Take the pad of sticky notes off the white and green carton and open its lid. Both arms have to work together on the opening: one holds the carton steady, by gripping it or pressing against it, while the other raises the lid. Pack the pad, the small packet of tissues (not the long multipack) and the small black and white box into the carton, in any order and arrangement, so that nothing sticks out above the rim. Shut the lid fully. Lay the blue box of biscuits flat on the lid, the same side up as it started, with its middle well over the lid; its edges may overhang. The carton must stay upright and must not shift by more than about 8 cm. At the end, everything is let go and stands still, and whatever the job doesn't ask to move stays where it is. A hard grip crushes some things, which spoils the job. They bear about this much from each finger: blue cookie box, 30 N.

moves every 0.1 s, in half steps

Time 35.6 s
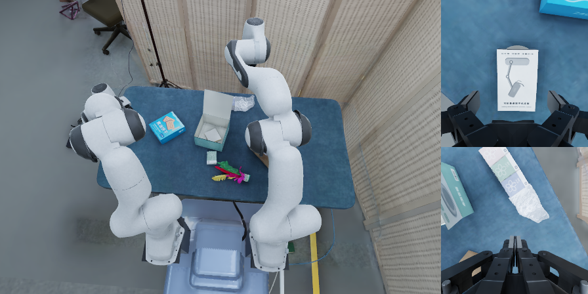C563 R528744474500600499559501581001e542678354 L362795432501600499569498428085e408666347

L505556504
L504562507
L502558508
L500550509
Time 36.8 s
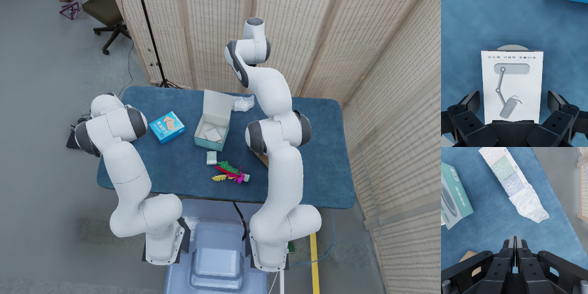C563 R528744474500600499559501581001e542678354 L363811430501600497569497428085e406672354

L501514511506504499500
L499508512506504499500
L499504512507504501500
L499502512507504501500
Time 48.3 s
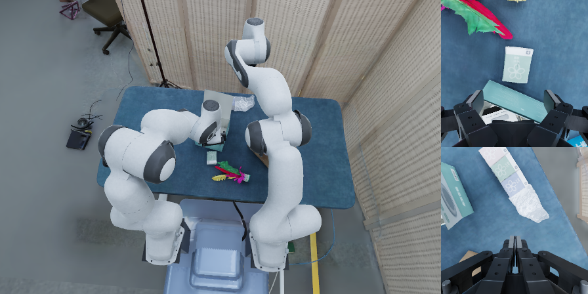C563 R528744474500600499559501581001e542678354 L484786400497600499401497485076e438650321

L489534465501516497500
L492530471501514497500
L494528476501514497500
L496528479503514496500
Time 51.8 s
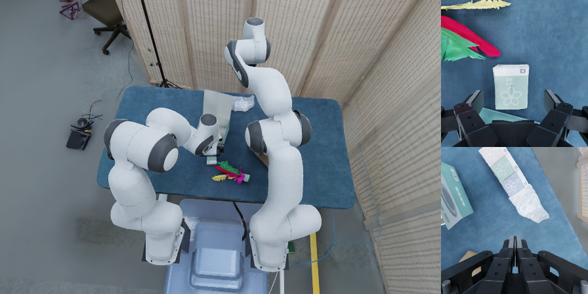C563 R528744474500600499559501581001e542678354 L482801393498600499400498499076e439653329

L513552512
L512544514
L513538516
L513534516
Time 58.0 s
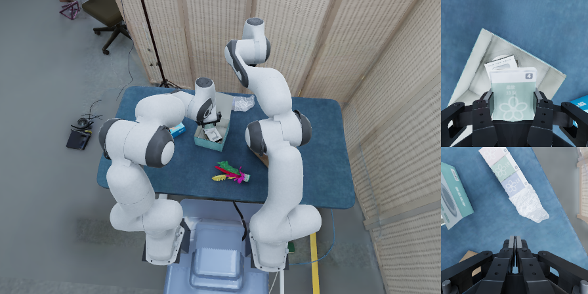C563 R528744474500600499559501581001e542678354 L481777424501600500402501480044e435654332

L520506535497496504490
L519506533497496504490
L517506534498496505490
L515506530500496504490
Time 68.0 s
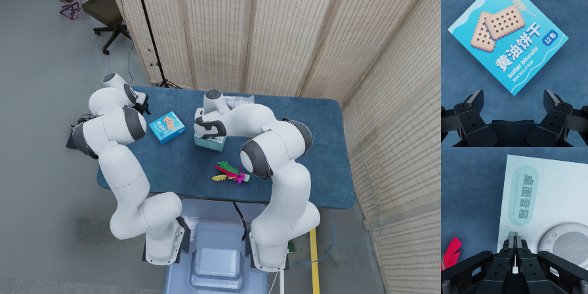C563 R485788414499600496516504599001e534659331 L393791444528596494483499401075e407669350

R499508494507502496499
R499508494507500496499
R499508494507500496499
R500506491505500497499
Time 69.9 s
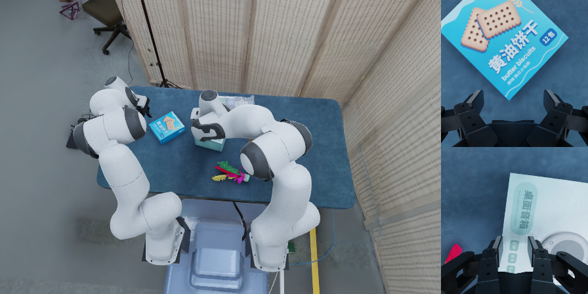C563 R480785414499600500515500599032e534658329 L393796442529596493483498401075e407670351

R418460564499502516540 L501568511
R433476557497502513533 L502554513
R429490563496502513524 L505546513
R422498567496502513515 L506542515
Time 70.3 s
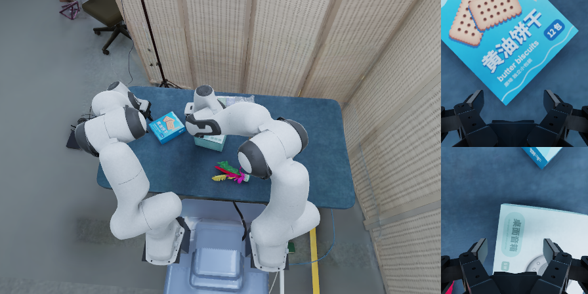C563 R471781419493600503515498599070e532660331 L393804441529596493485497401075e406673354

R412498574497502515505 L506542515
R425496565496502513500 L506538515
R423502569497502515500 L503530514
R421510570497502515500 L503520514
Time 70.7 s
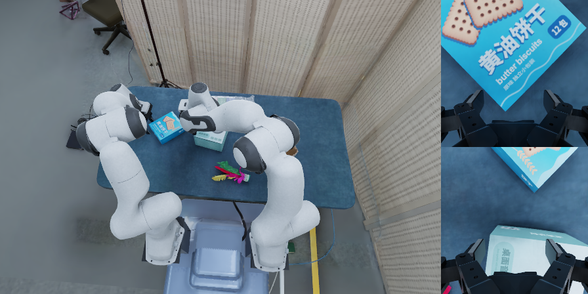C563 R460783426488599503515499599075e529667338 L394808441529596493485497401075e405675355

R415516575498500519500 L501514515
R428512566499500516500 L501512515
R431526567500500518500 L502510513
R434536568500500518500 L500510509
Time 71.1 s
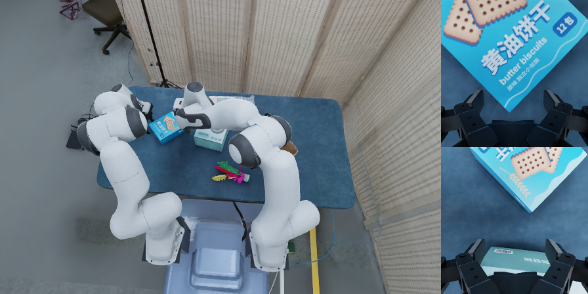C563 R451788431482598502515501599075e526674345 L394809442528596494484499401075e406675356

R430548570501500520500 L499506507
R442538563502500517500 L498502505
R452546556501500515500 L497500504
R465546550502498513500 L497498504
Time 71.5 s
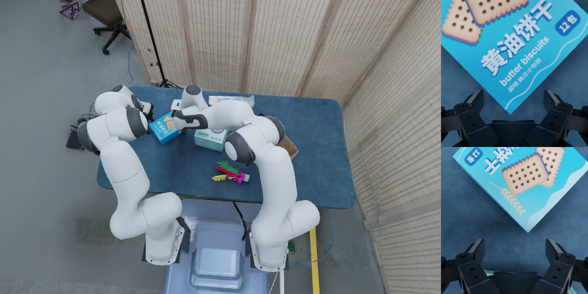C563 R444797434478598502516501599075e523682350 L395809443527596495484499401075e406676356

R472544546501498511500 L497498504
R475538544503498510500
R479522542503498510500
R482514539504496507500
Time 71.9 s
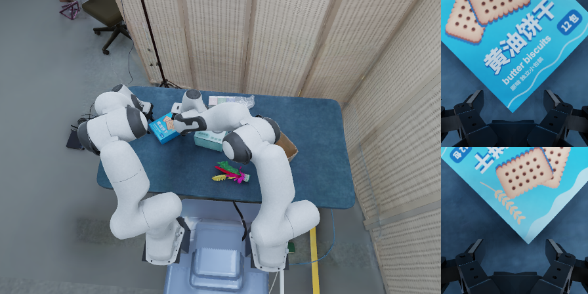C563 R442805435476597502517502598075e521687353 L394809443527596495484500401075e406676356

R483508538504496507500
R485506537504496507500
R485506537504496507500
R488506538504496507500
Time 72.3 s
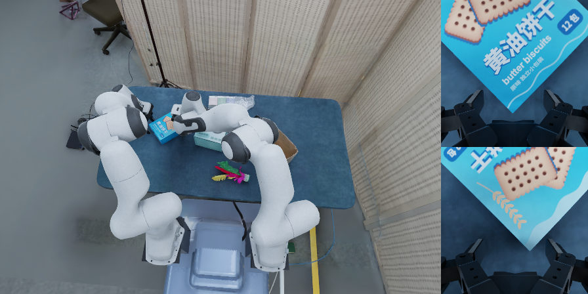C563 R441808436476597502517503598075e520690354 L394809443527596495484499401075e405676356

R488506538504496507500
R490506537505496504500
R490500537505496504500
R491494536505496504500
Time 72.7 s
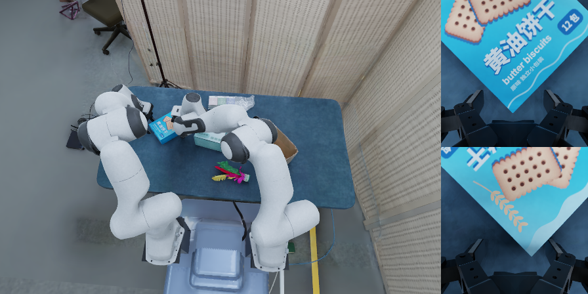C563 R440811435475597501517503598075e520692355 L394809443527596495484500401075e405676356

R492490538505496504500
R495486539505496504500
R495486539505496504500
R496486536505496504500
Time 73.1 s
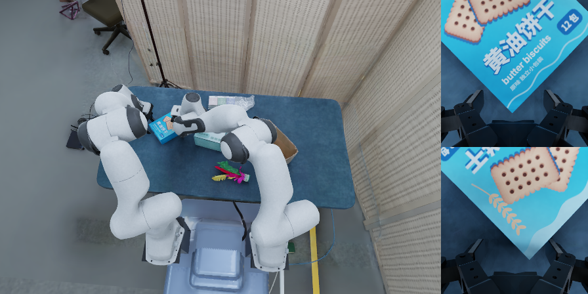C563 R440810437475597502516502599075e520692356 L394809443527596495484499401075e405676356

R499488532
R500494522
R502498513
hold
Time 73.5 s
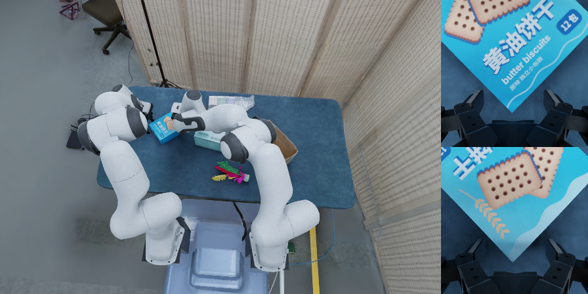C563 R439809441473596504515500599075e519694356 L394809443528596495484499401075e405676356

R503500496
R504498494
R502496495
R502496495
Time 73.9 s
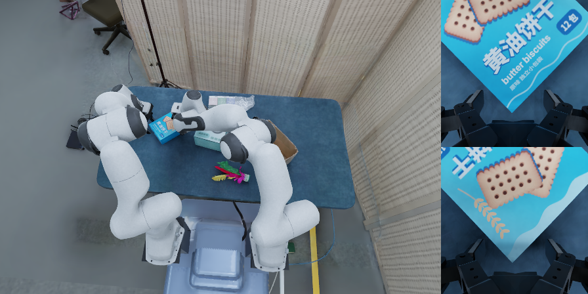C563 R439810441473596503515501599075e519694356 L394809443528596495484499401075e405676356

R502496495
R503496496
R501496497
R501496497
R501496497
R485496497 L513500500
R470498498500502500500 L526500498
R461498498 L537500497
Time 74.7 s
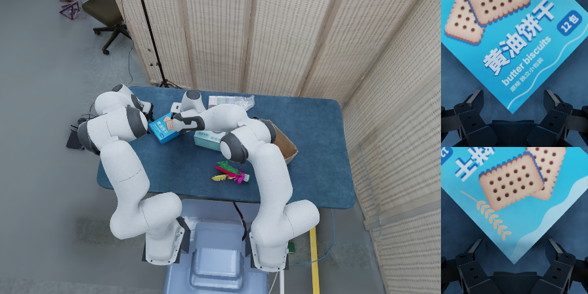C563 R439809440473596503515501599075e519694356 L395809443528596495484499401075e406676357

R454500501 L545500495
R462506504 L538500494
R473510505 L527498491
R478512505 L522498491
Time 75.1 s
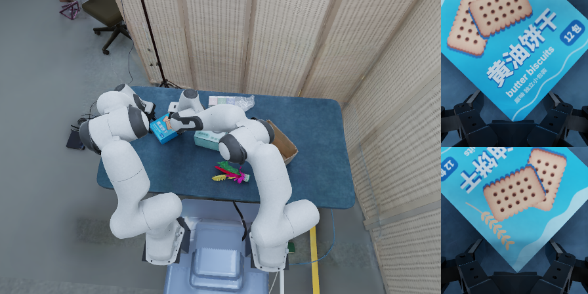C563 R436808440473596502515502599075e518695356 L397809444528596494482499402075e407676357

R477512503 L522498491
R479502502 L522492491
R478494500 L522486491
R480478497 L521472494
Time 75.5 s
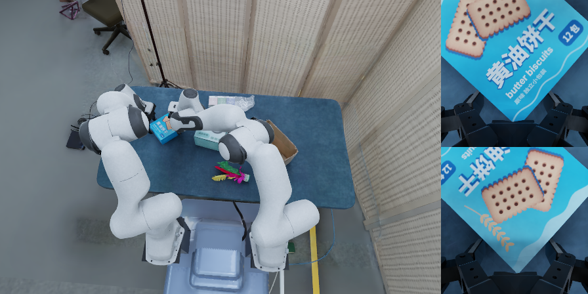C563 R435808441473596502516502599075e518695356 L398809443528596494482499402075e407675356

R481464494 L520458494
R483450493 L519444497
R484436490 L519432497
R483434489 L520432494
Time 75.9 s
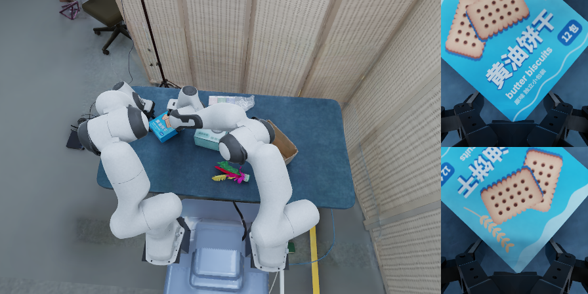C563 R435803442473596503516502599075e518693355 L398804444528596495483500402075e408673354

R485438488 L520436492
R486456485 L522454491
R485474483 L521472489
R485488483 L521486489
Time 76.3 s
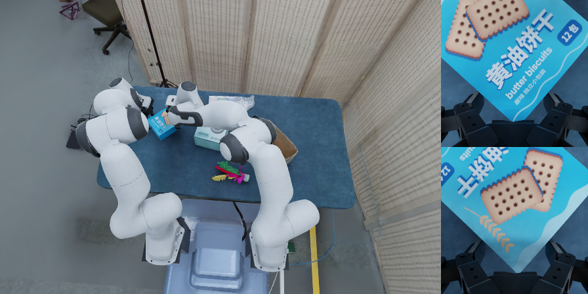C563 R435797442473596503515501599075e519690354 L398798444528596496483501401075e409670352

R485494483 L521492489
R485494483 L521492489
R485494483 L520492492
R484492486 L520490492
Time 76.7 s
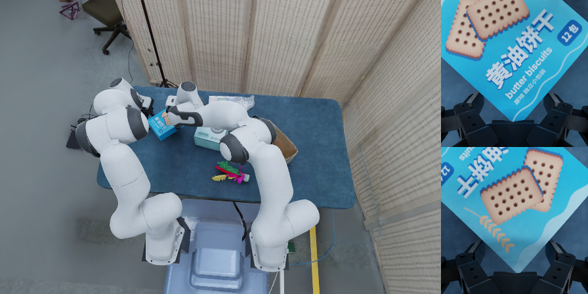C563 R435797441474596502516502599075e519690354 L398798443528596496483500401075e409670352

R484492486 L520490494
R484490486 L520490494
R484490486 L520490494
R484490486 L520490494
R485490488 L520490494
R485490488 L520492494
R483490489 L520492494
R483490489 L520492494
R493478486 L529478492
R501464484 L538466492
R517444480501504502500 L554444488497502499500
R528428476 L568430488
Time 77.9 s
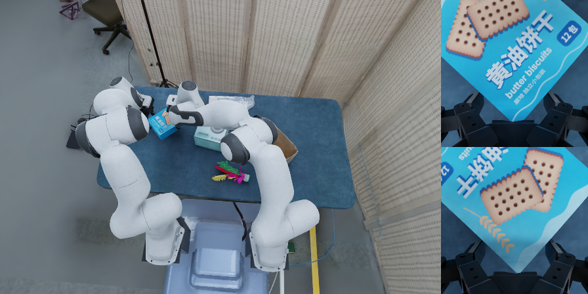C563 R437794441474597503516501599075e520687353 L400795443528596495483500401075e410668350

R540416473501506502500 L579418484497504499500
R546412467501506502500 L587416480
R553416464499506503500 L594420477496504502500
R556422460500506504500 L596426473
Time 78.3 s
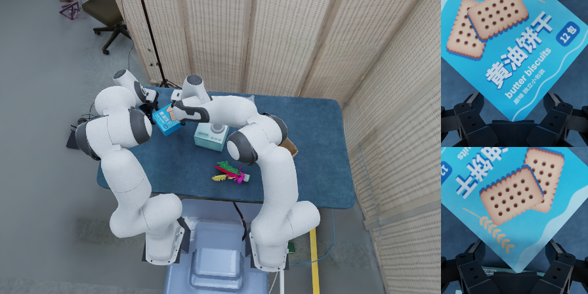C563 R446783441475597504518501598075e526678349 L409783443528596495481501402075e414663345

R561432457500506504500 L602438470496504502500
R566440457500506504500 L605448469
R570452457501504506500 L611462466496504502500
R573460458501504506500 L613470467
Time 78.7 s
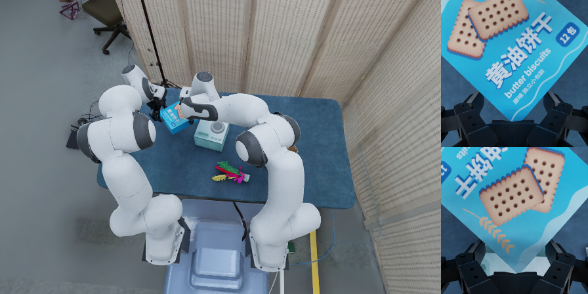C563 R458776437476597504522501598075e532669343 L421776441528596494479500402075e419658340

R576472459501504506500 L614480468496504500500
R575478462504504507500 L615488470
R574484464504502507500 L613492471498504501500
R573488467506502508500 L612496474
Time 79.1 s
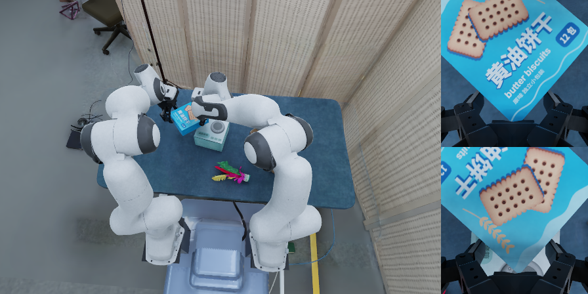C563 R471775434476597502524503597075e538663338 L434774438527596492477499403075e422657337

R574488469508502507500 L613496476501504502500
R573488472508502507500 L614498477
R573492472507502505500 L612502478
R572496474507502505500 L612506478503504501500
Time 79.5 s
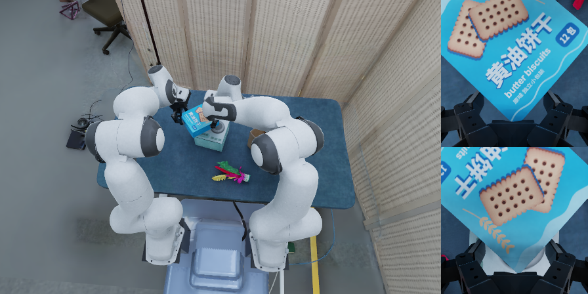C563 R485775430476597502526504596075e543659333 L449774435527596491475498403075e426656336

R566506475509502504500 L604518480
R554514479510502506500 L593524484
R532512484509502504500 L572524488
R517518489509502504500 L555532494504502498500
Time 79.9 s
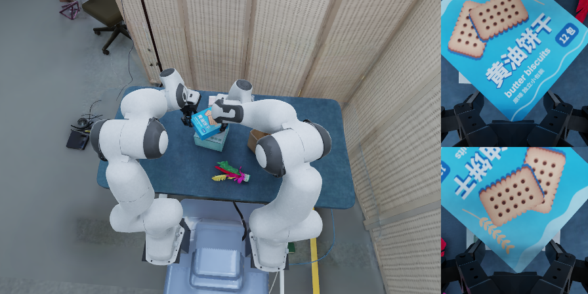C563 R498778426476597503528504596075e546657329 L461776432526596490473498404075e429656336

R504520495509502504500 L544538498
R497522499509500504500 L537540501
R495518503507500505500 L533536503
R491516505507500505500 L530532507
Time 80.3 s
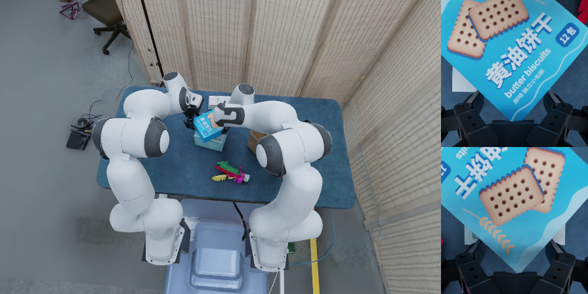C563 R500782425476597504528503596075e546657329 L463781431526596490472497404075e429657337

R488516508507500505500 L527530509
R487518509507500505500 L525528510504502498500
R484516508507500505500 L525524510
R491512509506500504500 L518518513
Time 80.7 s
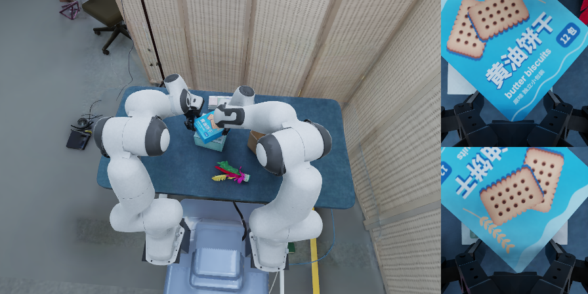C563 R501784425476597504529503596075e546657330 L464784431526596490472497404075e429658339

R496508509506500504500 L513512516
R497508508505500504500 L510508515
R497508508505500504500 L510506515
R497508508505500504500 L510506515
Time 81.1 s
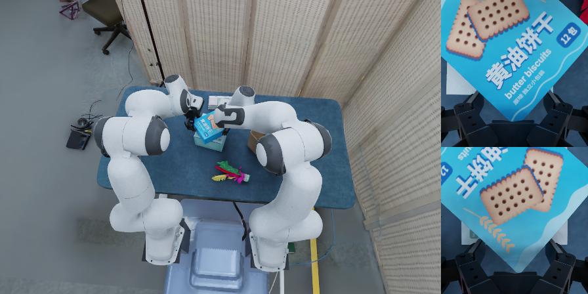C563 R501784425475597504529503596075e546657330 L464784431526596490472497404075e429658339

R497508508505500504500 L510506515
R497508508506500504500 L510506515
R497508508 L512506514
R498506505 L511504512
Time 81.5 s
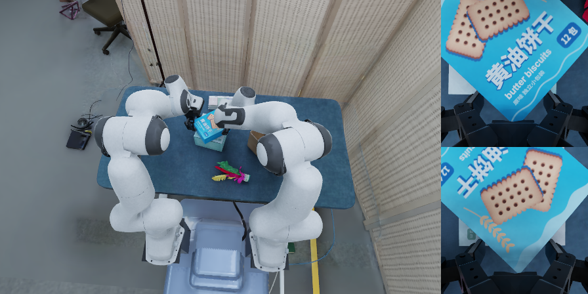C563 R501784425474596506529501596075e547657330 L464785432526596491472498404075e429658340

R497506504 L511502508
R496506502 L511500508
R496506502 L510500506
R496504500 L509500504
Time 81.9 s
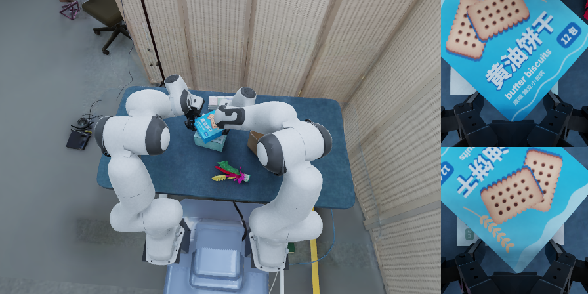C563 R501784426474596507529501596075e547657331 L464785432526596491471499404075e429658340

R495504498 L509500504
R495504498 L508500503
R495504498 L508500503
R495504498 L508500503
R495504498 L508500503
R495504498 L508500503
R495504498 L508500503
R495504498 L508500503
R495504498 L508500503
R495504498 L508500503
R511502495 L491498505
R528500493 L475496508
R539478489 L463474510
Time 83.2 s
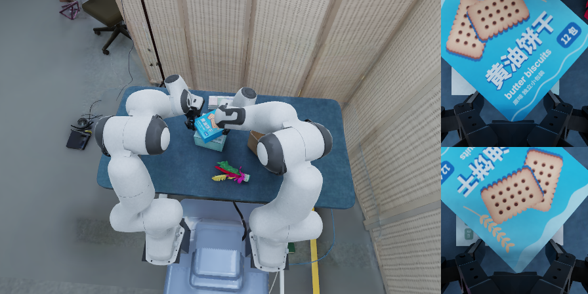C563 R501784426473596508529500596075e547657330 L464785433526596492471499404075e429658340

R550454488 L452452511
R562412486499500498510 L437414510497498499510
R572374479496500497510 L426380504497498499510
R576344472495500496508 L419354499497498499507
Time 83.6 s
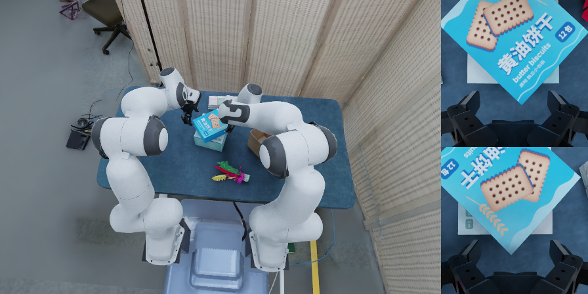C563 R505778427472596508529500596085e548655327 L461777436527596492471500404085e428657339

R562372473 L430384491
R560368472 L430382486
R546412472 L445426481
R539444475 L456458480
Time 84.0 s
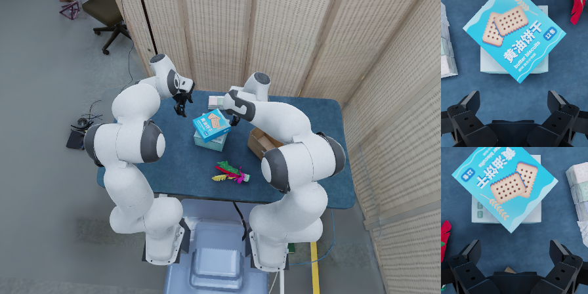C563 R511760426473596509528499596085e548650315 L455759438528596493471501404085e427653331

R532470479 L463482481
R528484481 L468496481495500503500
R527488482 L471498483
R524488485 L480498488
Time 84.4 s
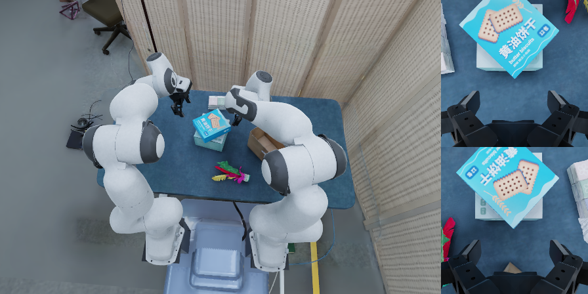C563 R513758424473596507528501596085e548649313 L452758436528596491472499404085e427653330

R518486491 L488496490
R510490493 L496496493
R502496495 L499498494
L499500494
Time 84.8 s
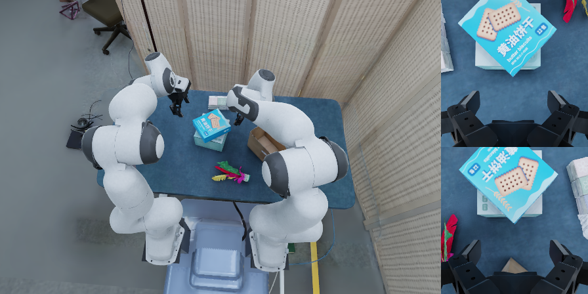C563 R515756423473596507529501596085e548649311 L451757436527596491472499404085e427652329

R499506498 L500502496
R499506498 L499504498
R498504501
L499502503
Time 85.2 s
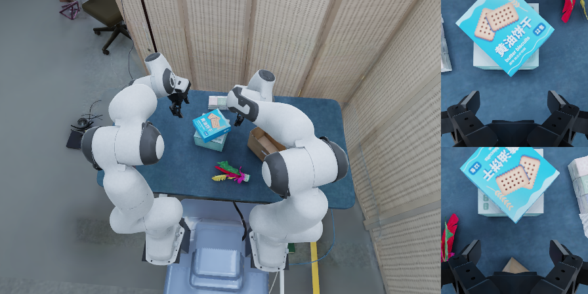C563 R515757423474596506529502596085e548649311 L450757435527596491472499404085e427652328

L500502504
L500502504
L502502504
L502500504
L502500504
L500500504
R502502504 L500500504
R502502504 L500500504
